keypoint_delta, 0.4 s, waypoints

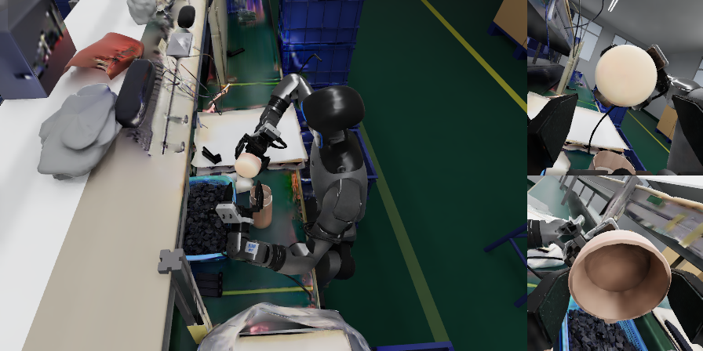R -42 669 635, -27 -7 -96, -78 -57 26, 70. L -53 693 579, 8 -41 91, 89 -38 -24, 82. Camera 939, 0 75 66, 100 0 0

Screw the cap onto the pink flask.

R498504491469478512531523490 L503494509499500499499499499
